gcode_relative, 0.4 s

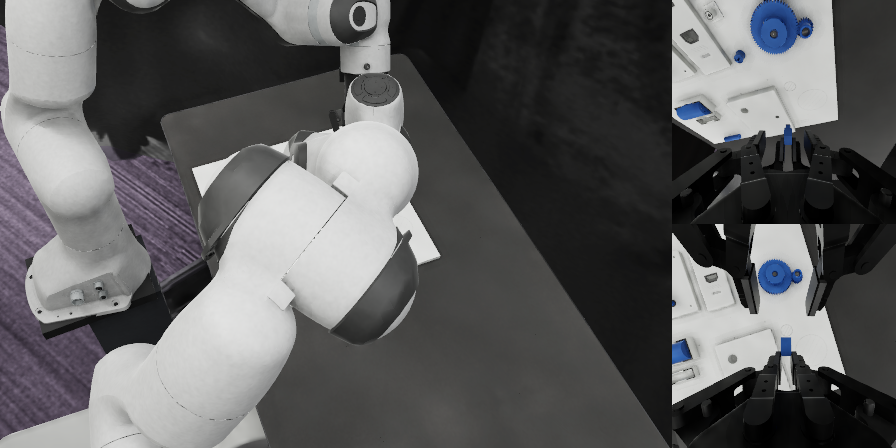R 477 142 119, 11 18 -98, 94 -34 4, 11. L 497 208 143, -22 -54 -82, 93 -38 0, 44. Camera 86 -585 1140, 24 54 -80, 91 -41 0

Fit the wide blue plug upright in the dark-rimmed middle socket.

T1 G91 G1 X0.2 Y0.6 Z0.5 A-0.1 B0.0 C-0.2 S0.0
T2 G91 G1 X0.2 Y-0.8 Z0.3 A0.1 B0.3 C0.2 S43.8
